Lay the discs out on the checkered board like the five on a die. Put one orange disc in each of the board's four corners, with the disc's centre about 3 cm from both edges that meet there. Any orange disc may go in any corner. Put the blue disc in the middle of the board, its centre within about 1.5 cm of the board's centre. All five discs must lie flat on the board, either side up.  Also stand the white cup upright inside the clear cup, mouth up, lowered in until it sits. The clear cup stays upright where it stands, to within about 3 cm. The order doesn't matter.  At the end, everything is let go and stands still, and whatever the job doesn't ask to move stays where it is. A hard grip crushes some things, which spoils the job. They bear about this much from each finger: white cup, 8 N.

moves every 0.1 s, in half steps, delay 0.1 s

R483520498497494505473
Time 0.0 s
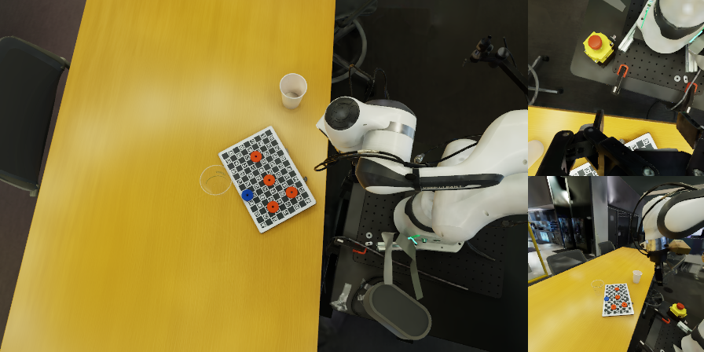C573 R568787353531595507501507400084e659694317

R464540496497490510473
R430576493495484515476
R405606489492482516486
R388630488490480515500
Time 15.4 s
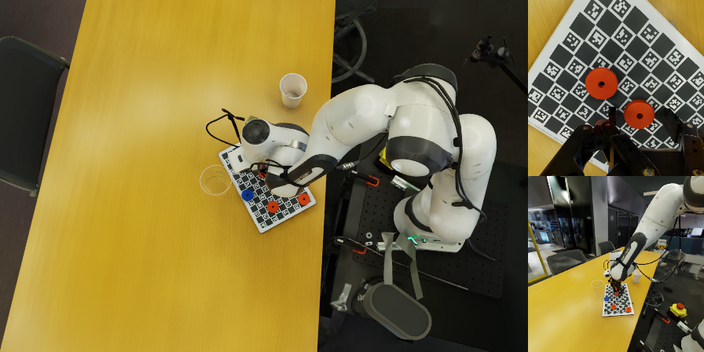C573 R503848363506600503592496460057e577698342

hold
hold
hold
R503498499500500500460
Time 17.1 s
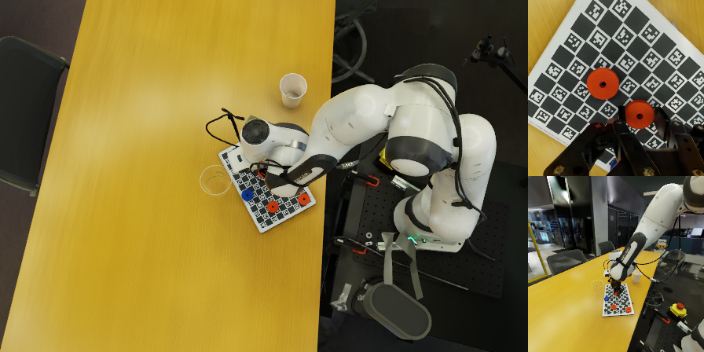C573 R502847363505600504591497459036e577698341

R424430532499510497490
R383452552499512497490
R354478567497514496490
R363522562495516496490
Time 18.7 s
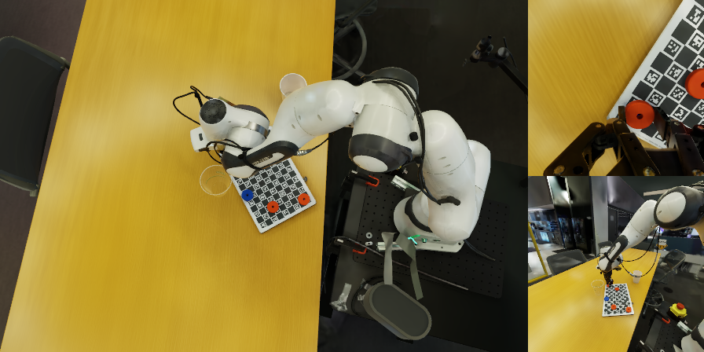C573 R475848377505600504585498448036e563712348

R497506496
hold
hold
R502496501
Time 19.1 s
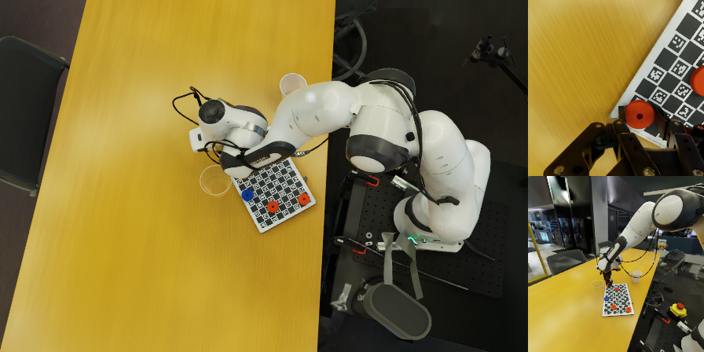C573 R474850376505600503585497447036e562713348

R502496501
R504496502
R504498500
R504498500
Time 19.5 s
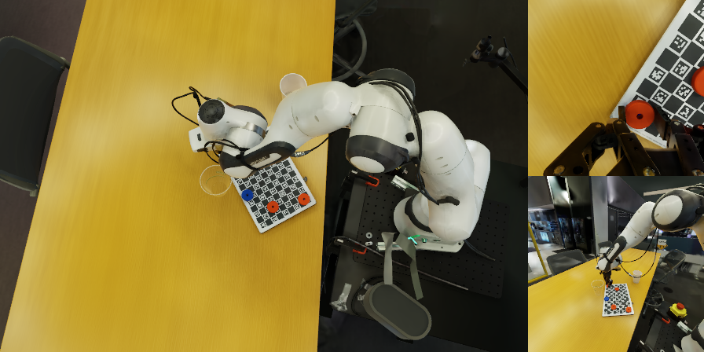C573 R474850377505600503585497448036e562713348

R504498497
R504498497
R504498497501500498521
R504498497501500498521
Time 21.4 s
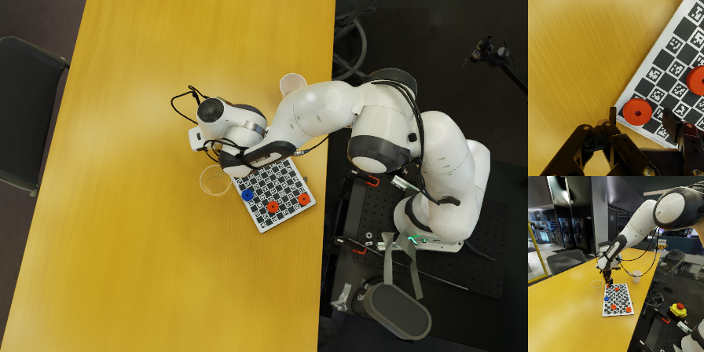C573 R474846377506600503585497448056e564711347

R559402415502540501500
R593434378504550502500
R620470354504554502500
R634490348504558502500
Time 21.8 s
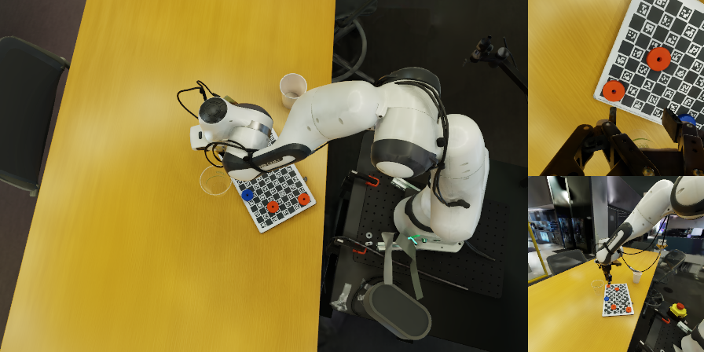C573 R483832364508600503573496432056e574700340

R635498352505558507500
R632496357505560509500
R614520380506556510500
R597544401505554509500
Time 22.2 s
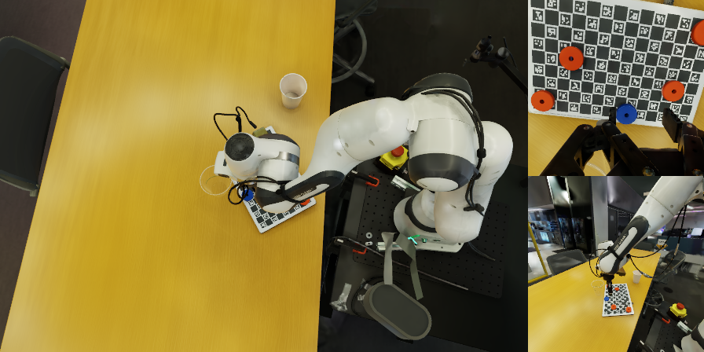C573 R501833342509600503552498414056e585693332

R563562439505538509500
R535572470503524508500
R509552491503514508500
R493534501502508505500
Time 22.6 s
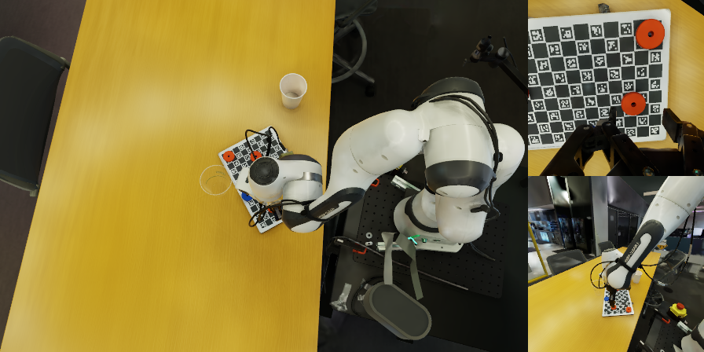C573 R511841334508600502538499408056e588691330

R486520502502504505500
R483512503504504506500
R482510505504504506500
R483510503504502506500
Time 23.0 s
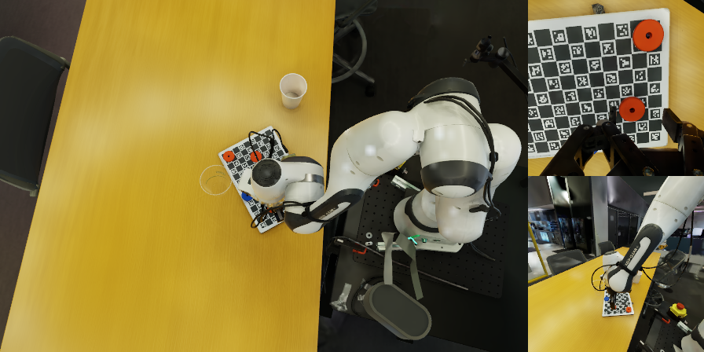C573 R511842334507600502537500407056e586692330

R488510503
R492508503
R495506502
R497502501
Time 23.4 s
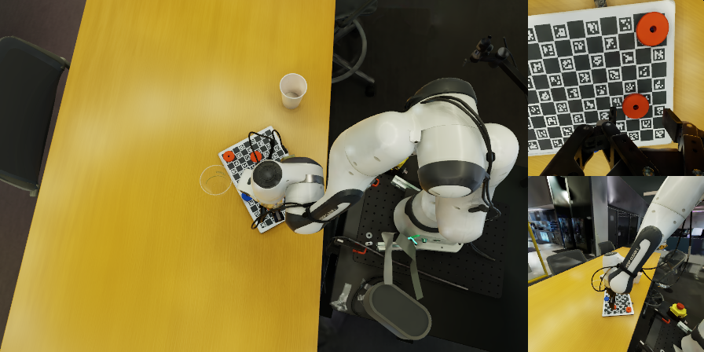C573 R510843334506600503537501407056e586692330

hold
hold
R497496501
R498498499
hold
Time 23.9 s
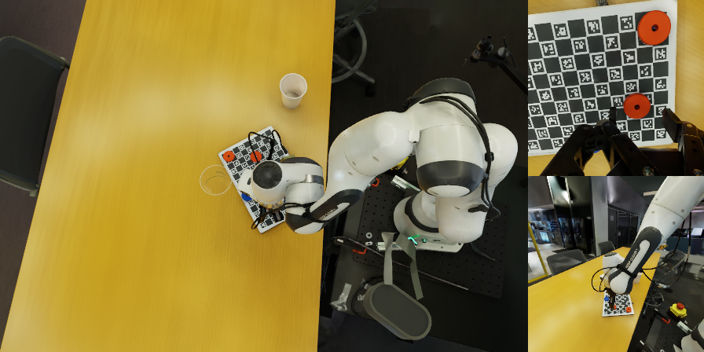C573 R509843334505600504537502407056e585692330

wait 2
R503514499
R505528503
R505536503
R504538502
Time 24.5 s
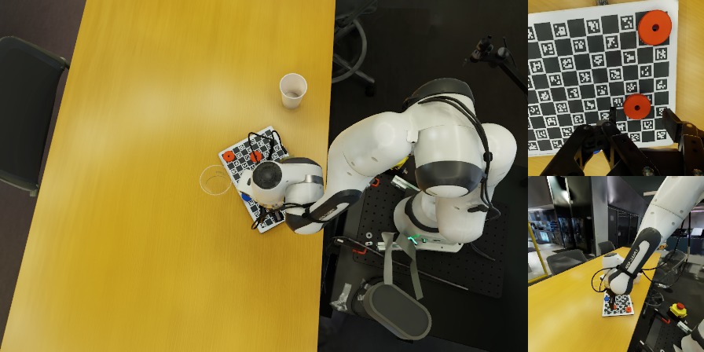C573 R510845334506600504537502407056e584693330

R502528501
R501516498
R498506499
hold
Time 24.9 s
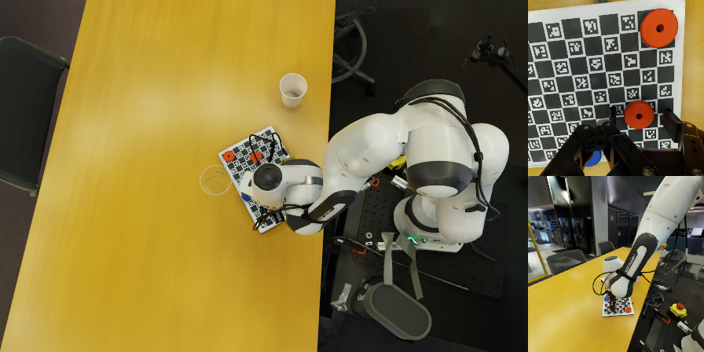C573 R511849334506600504537501407056e581694331

hold
hold
hold
hold
hold
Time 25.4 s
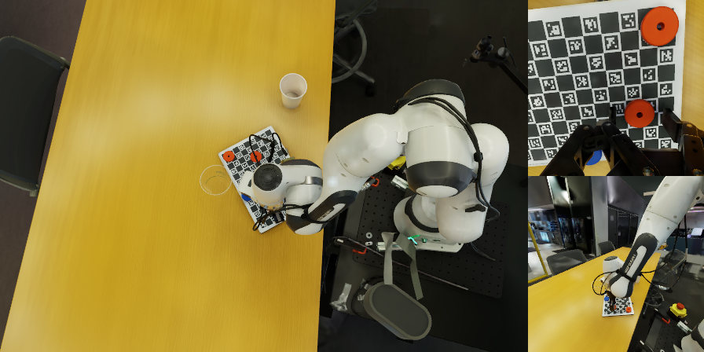C573 R510848334505600504537502407056e581694331

hold
R502502501498500499460
R502502501498500499460
R502502501498500499460
R500500500498500499460
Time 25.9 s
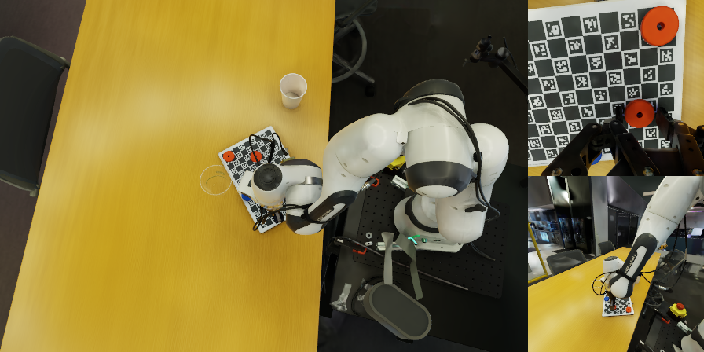C573 R510849334506600504537501407039e581694331

R500500500498500499465
R500500500498500499465
R500500500498500499465
hold
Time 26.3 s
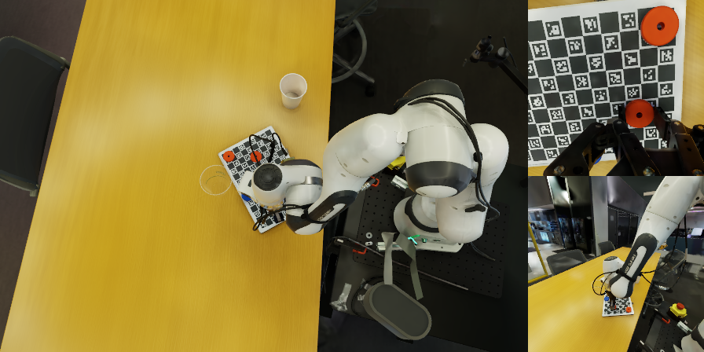C573 R510849334506600504537501407036e581694331

hold
hold
hold
R498480495500502500490
R497458492
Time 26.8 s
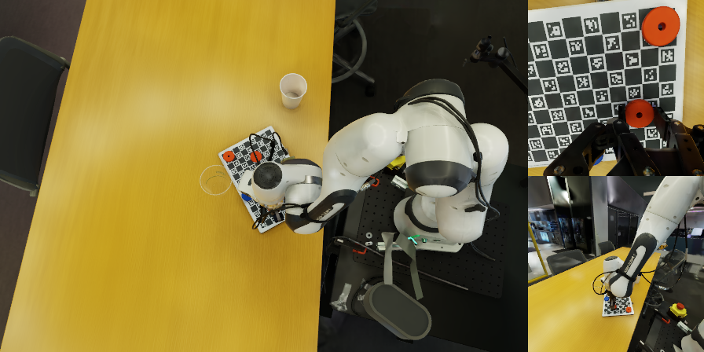C573 R510848335506600503536501407036e581694331

R483446467501508498490
R472436444503514499490
R470464434503518499490
R474496434503522499490
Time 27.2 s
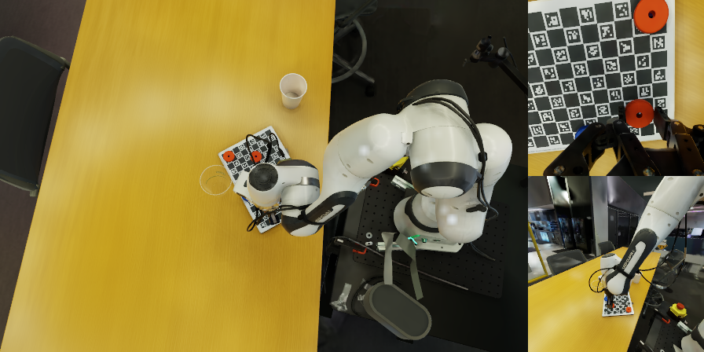C573 R505843329505600503533501406036e582694330

R489522454504520497490
R499538475504518497490
R500538491504512497490
R496532498503508499490
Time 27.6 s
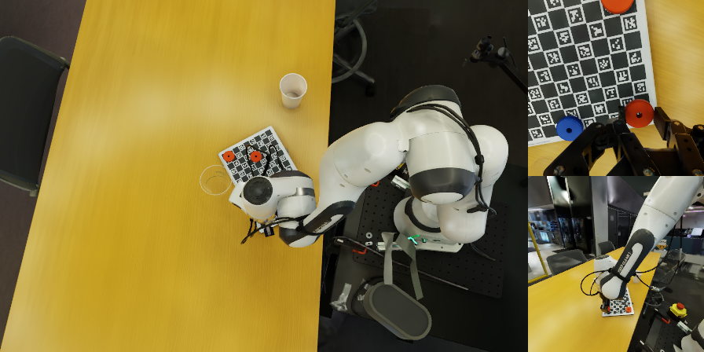C573 R505846324506600502527501404036e580695328

R495518502504506502490
R492508503503506504490
R492500503503504504490
R495498502503504504490
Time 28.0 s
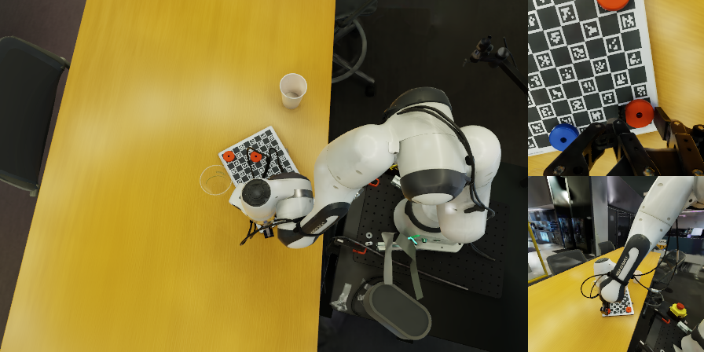C573 R505849323507600502526500403036e577696328

R495498502504504502490
R496498503504504502490
R496498503
hold
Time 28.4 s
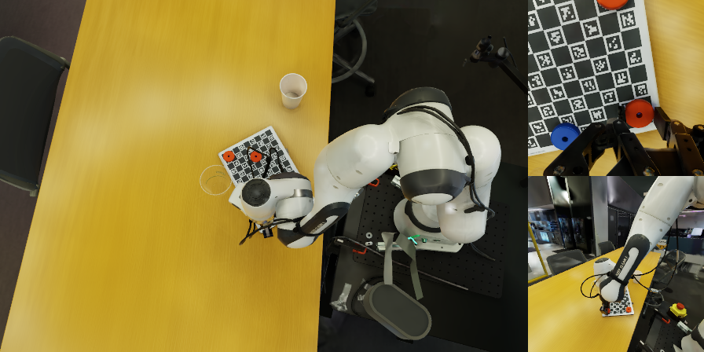C573 R504849324507600502524501403036e577696328

hold
hold
hold
hold
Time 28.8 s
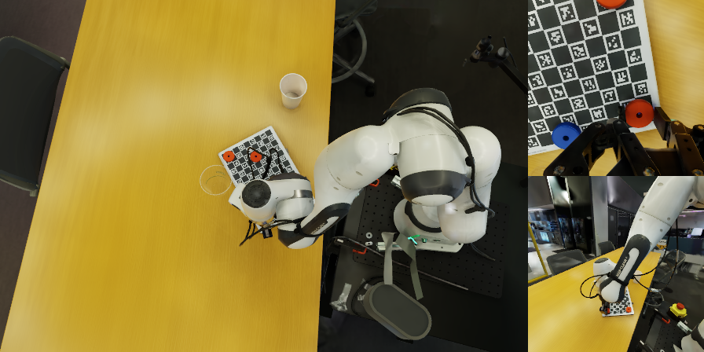C573 R504849324506600503524502403036e577696327

hold
hold
R500500500500500500521
R500500500500500500521
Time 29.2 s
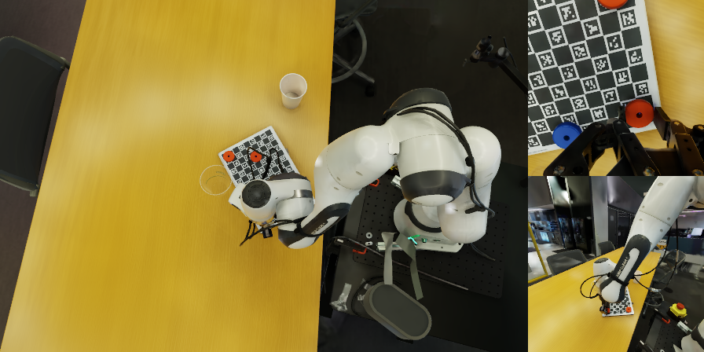C573 R504849324506600504524502403036e577696327

R500500500500500500521
R500500500500500500512
hold
hold
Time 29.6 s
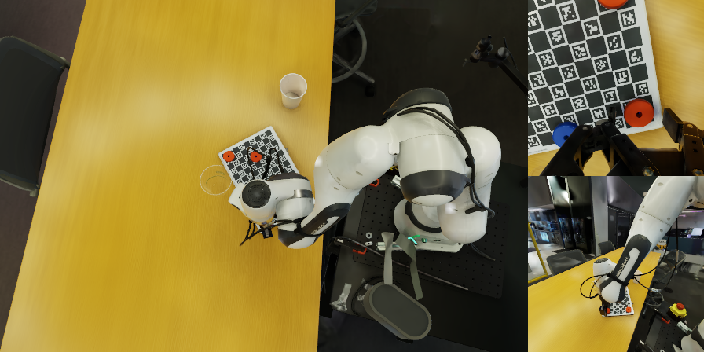C573 R504849324506600504524502403057e577696327

hold
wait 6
R498474499501506503500
R496448500501512503500
R472432535501526507500
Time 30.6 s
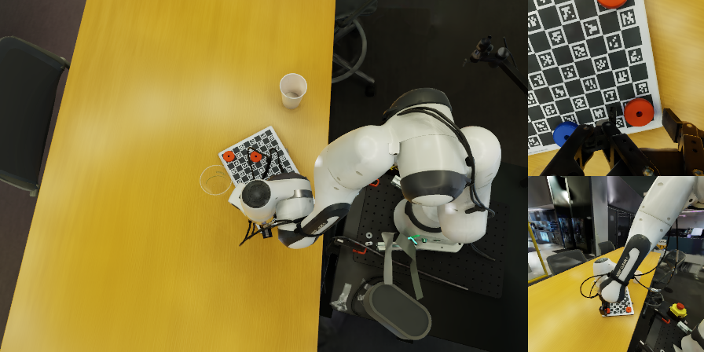C573 R503848324505600504522502402056e578696328

R452422570503538508500
R438444603501548507500
R433470619501552507500
R451510592498546504500
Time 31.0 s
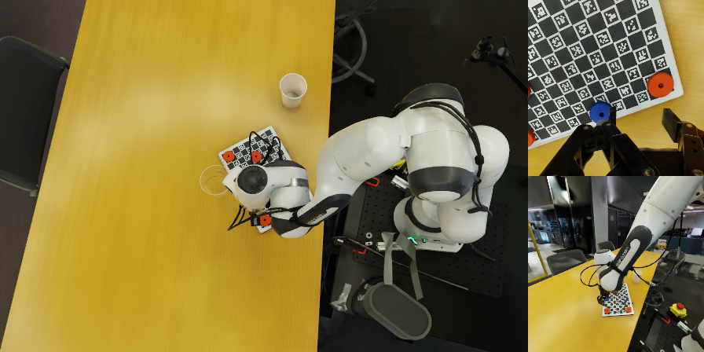C573 R495839334499600505505505400056e581695329

R470542557497538501500
R487546518496524498500
R490536497496514498500
R493520492496506498500
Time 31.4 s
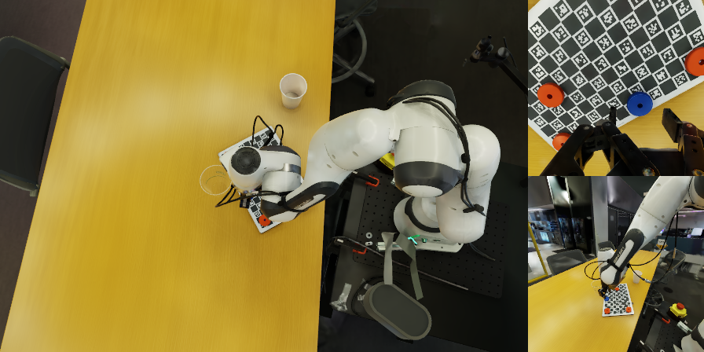C573 R491842345499600507487507401056e577697331

R493506492496504500500
R494502490
R495502491
R497502492
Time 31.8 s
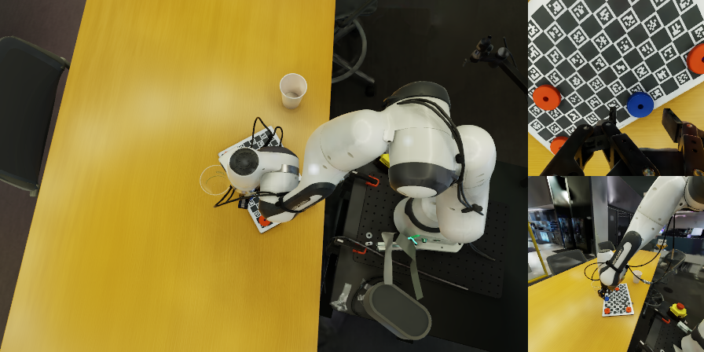C573 R490843345499600506485506401056e575698332

R499502493
R500502496
hold
hold
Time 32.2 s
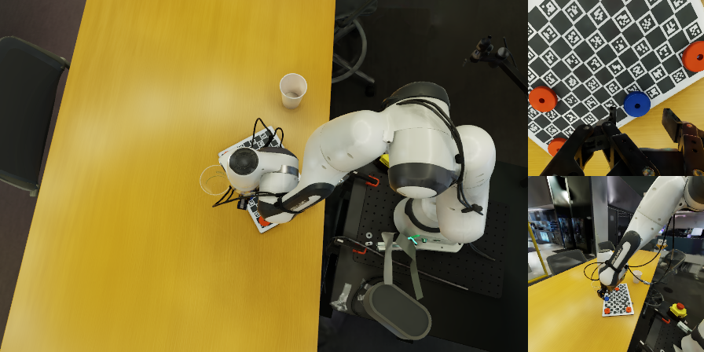C573 R490844344499600505484505401056e575698331

hold
hold
hold
R504516502500500496500
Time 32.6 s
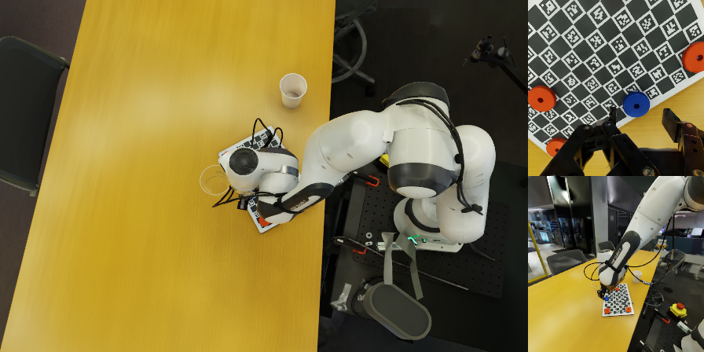C573 R490844343499600505485505401056e574699331

R507532504498500490500
R507538504497500492500
R507538504499500493500
R505524503
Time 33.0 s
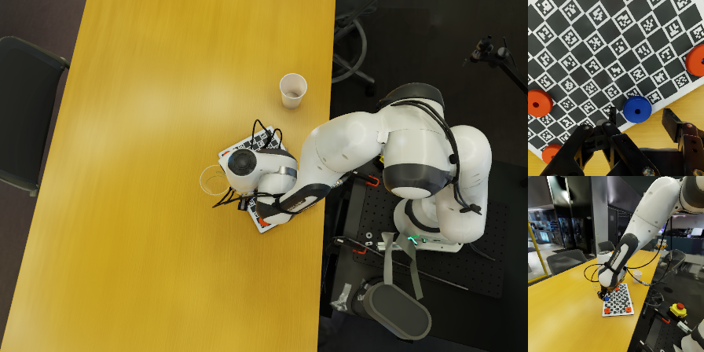C573 R491848344502600504485504401056e572700332

R501512503
hold
hold
hold
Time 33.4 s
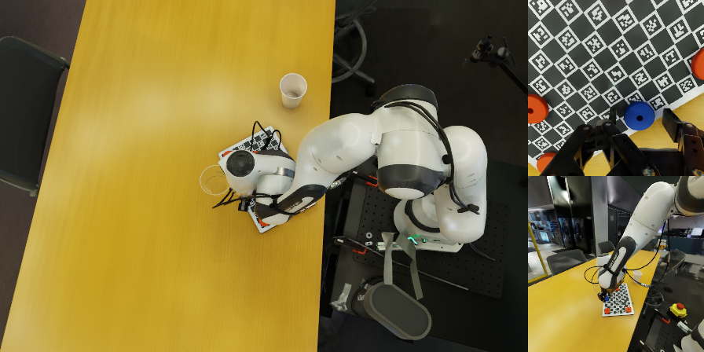C573 R490850344503600504486504401056e571701332

hold
hold
hold
R502498501500500500460
R502498501500500500460
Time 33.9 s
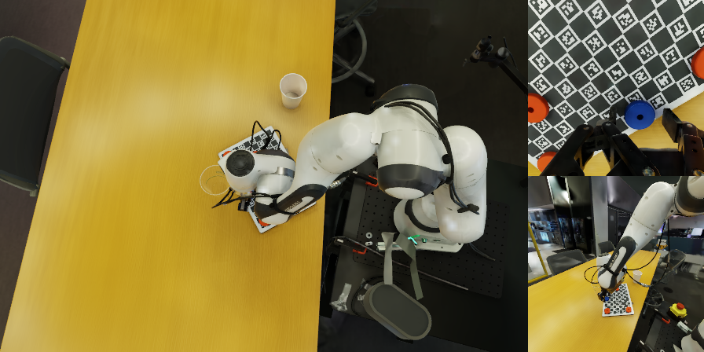C573 R490850344502600504485504401052e571701332

R502498501500500500460
R502498501500500500460
R502500501501500498465
R503500499501500498465
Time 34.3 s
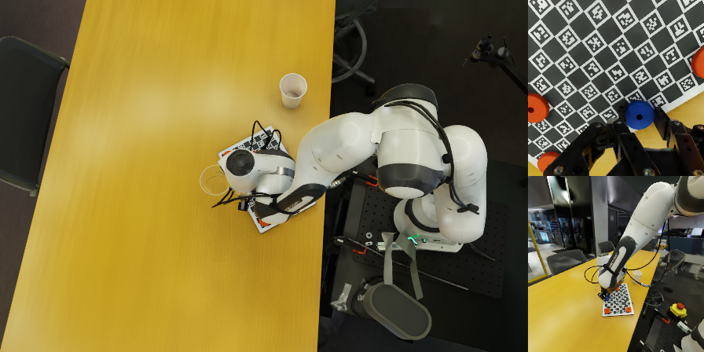C573 R490850344502600504485504401036e571701332

R503500499501500498465
hold
hold
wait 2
R502474501
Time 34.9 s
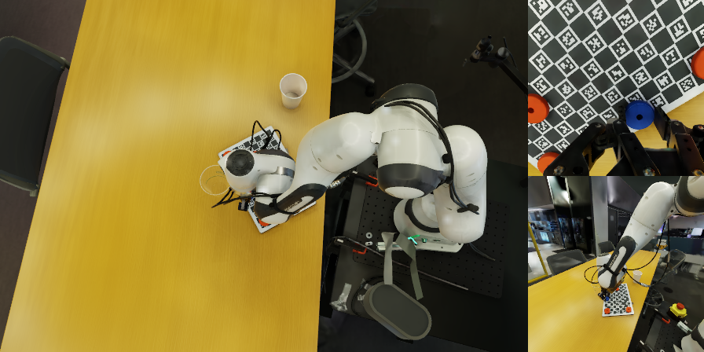C573 R491850344503600504485504401036e571701332

R501448503
R531430533
R562422564
R586452584
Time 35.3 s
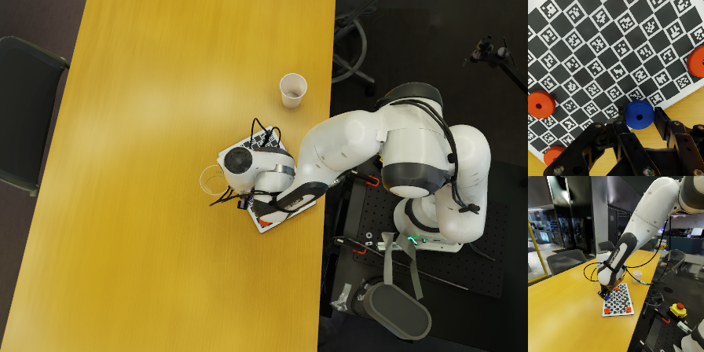C573 R492844346504600504485505401036e574699333

R598486590
R581518562
R553538533
R524540510501498507490
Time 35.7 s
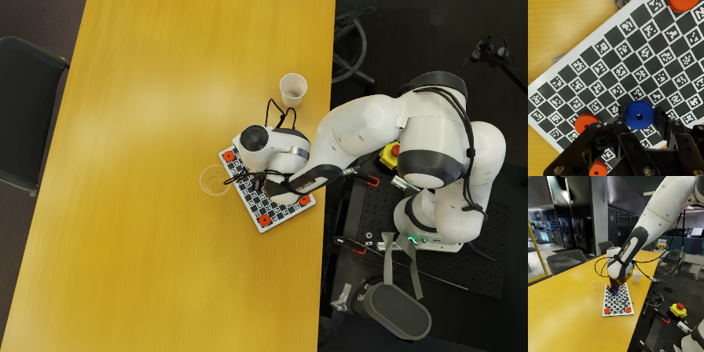C573 R504843358506600504484505401036e580695335

R508536502501496507490
R499524502501498507490
R496516503501498507490
R496508505501498507490
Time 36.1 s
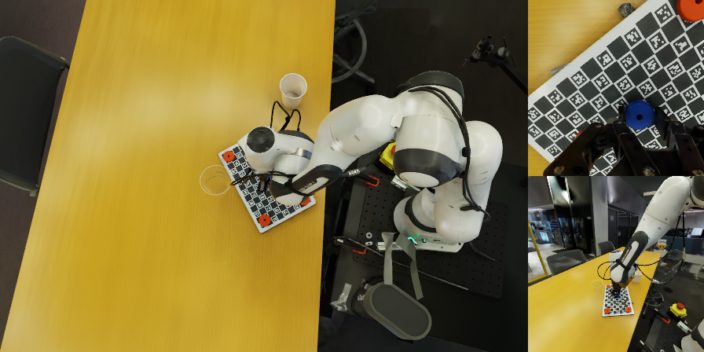C573 R505847357506600504484504401036e579696336

R496504505501498507490
R496504505501498507490
R496504505501498507490
R498504504
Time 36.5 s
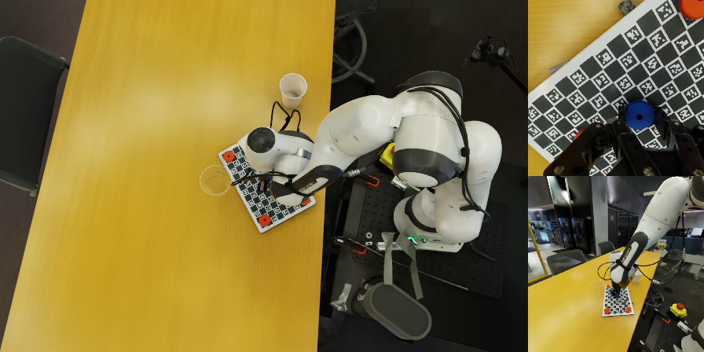C573 R505847357504600504485504401036e579696336

R501504503
R501502503
hold
hold
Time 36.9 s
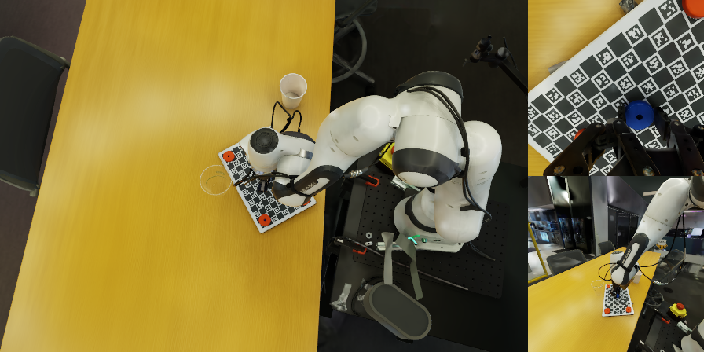C573 R505848358503600504485504401036e579696336

hold
hold
hold
R500500500500500500521
R500500500500500500521
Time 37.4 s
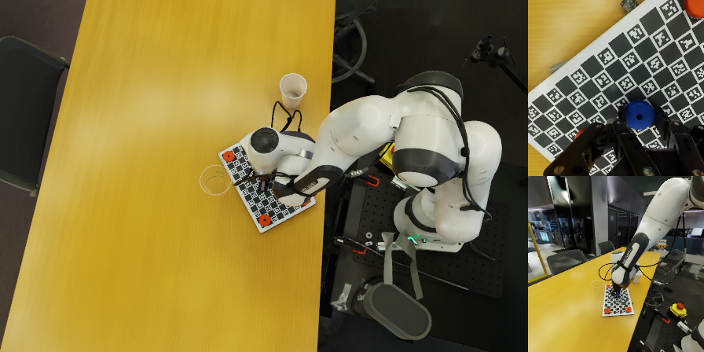C573 R505848358502600504485505401036e579696336

R500500500500500500521
R500500500500500500512
hold
hold
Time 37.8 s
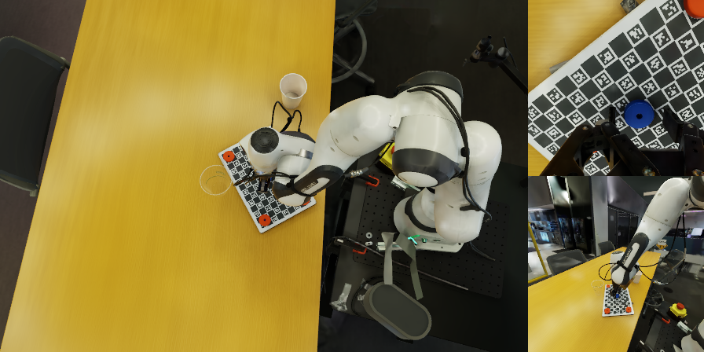C573 R505848358502600504485505401056e579696336

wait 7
R498478499
R496454500499500497500
R481434529
R469420558499500493500
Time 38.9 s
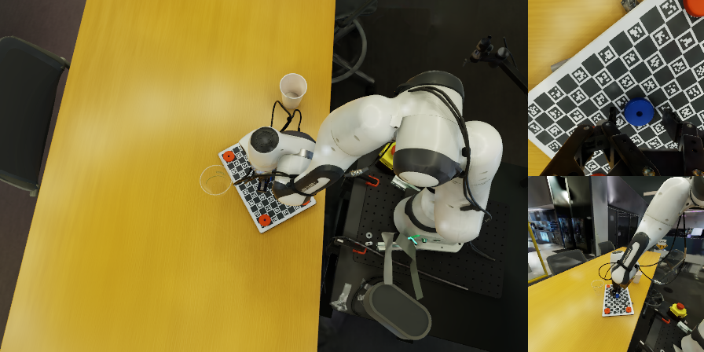C573 R504846358502600504485505401056e579696336

R460440587499502493500
R454466602497502492500
R468506580497502492500
R479538552495502491500
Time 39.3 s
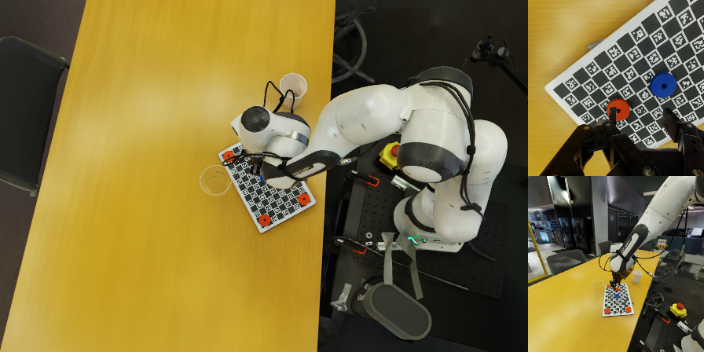C573 R499837370502600505485506401056e581695338

R489544519495500491500
R491532500495500491500
R489514495495500496500
R489502495
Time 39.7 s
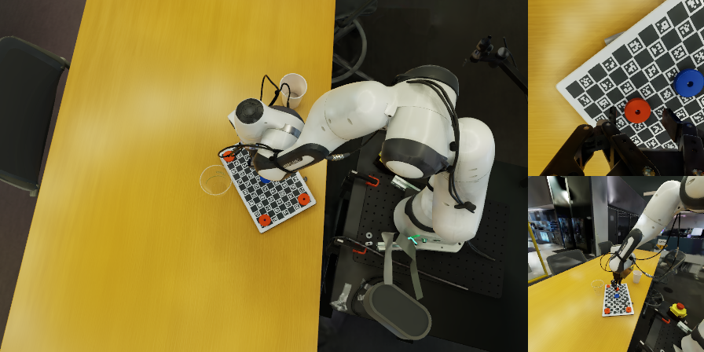C573 R498843376505600505486506401056e576699341

R492496494
R493496492
R496498494
R498500495
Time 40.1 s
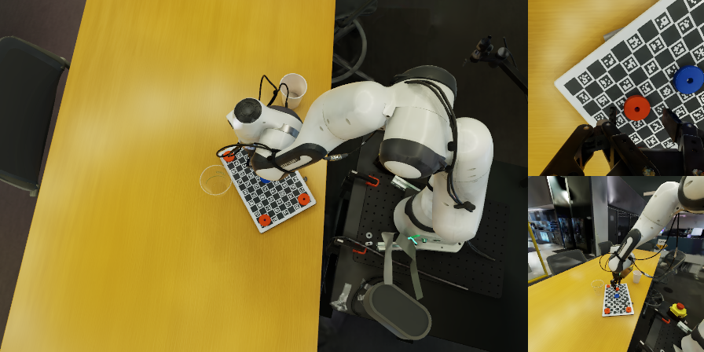C573 R496842375505600504486505401056e576699341

hold
hold
hold
hold
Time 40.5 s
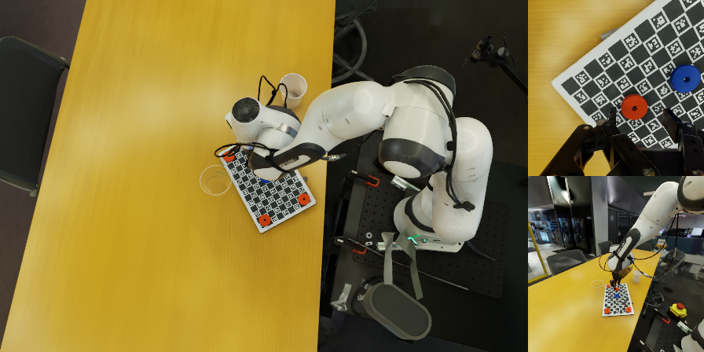C573 R496843375506600503485504401056e575699341

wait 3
R501514503
R500530504
R500536504
R496538507
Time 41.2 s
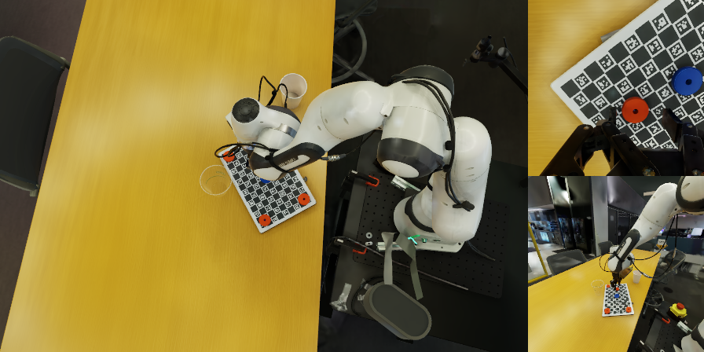C573 R498845375508600503485504401056e574700342

R492528507
R490516506
R488508505
R489502504502500505500
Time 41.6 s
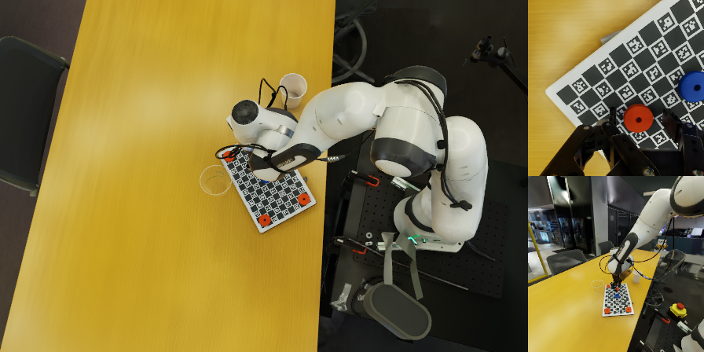C573 R498848375509600502485504401056e572702342

R489502504502500505500
R492502503
R495504502
R497504501
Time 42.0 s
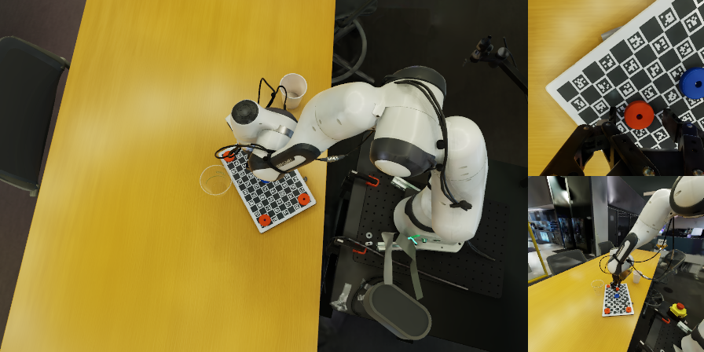C573 R497848376507600503485504401056e572702342

hold
hold
hold
R503498499
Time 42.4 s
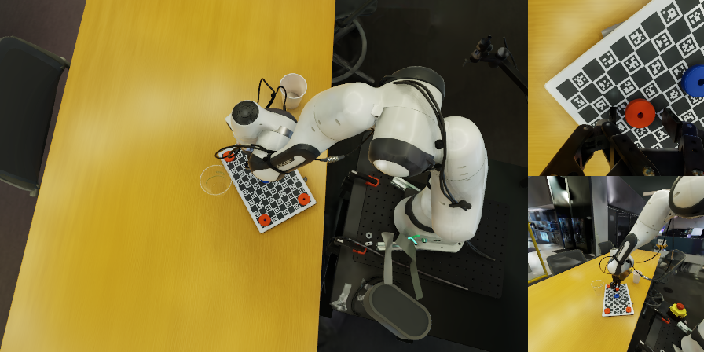C573 R496849376506600503485504401056e572702342

R503498499
R503498499
R503498499
R503498499
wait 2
R503496499502500501460
R503496499502500501460
R503496499500500500460
R503496499500500500460
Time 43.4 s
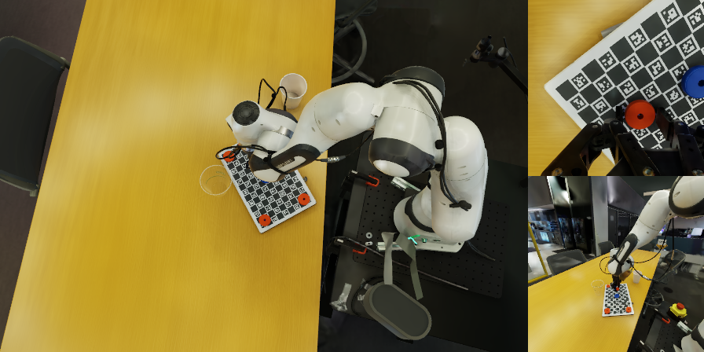C573 R496849376506600503485504401039e572702342

R503496499501500498464
R503498499501500498464
R500498500501500498464
hold
